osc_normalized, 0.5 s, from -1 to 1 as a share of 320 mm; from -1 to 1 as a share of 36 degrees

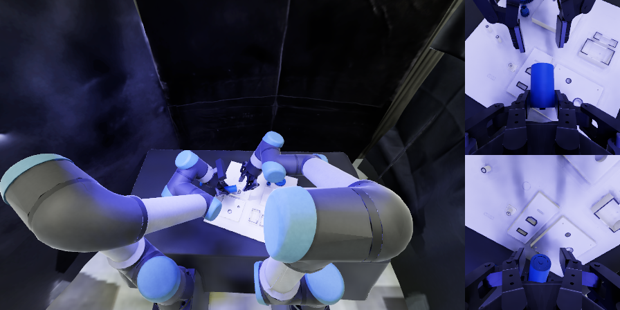R 402 -19 121, -10 39 -91, -94 -35 -4, 45. L 383 64 109, 10 -47 -87, -98 -20 -1, 31. Camera -120 5 932, 65 3 -76, 2 -100 -2

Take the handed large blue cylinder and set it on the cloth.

[0.164, -0.309, -0.095, -0.361, -0.301, 0.960, 0.27, 0.018, 0.343, -0.027, -0.002, 0.003, 0.754, 1.00]
